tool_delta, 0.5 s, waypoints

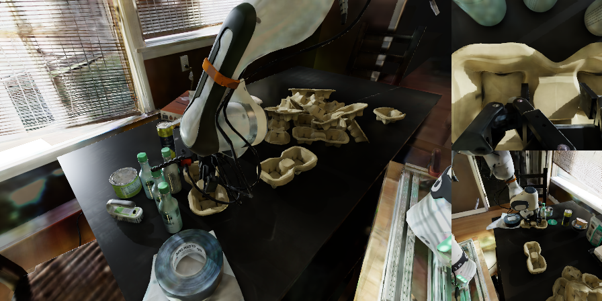R -83 485 485, -24 97 -2, -26 -4 96, 56. Camera 540, -2 58 81, 100 4 0

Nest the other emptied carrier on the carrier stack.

R520491368503498500460
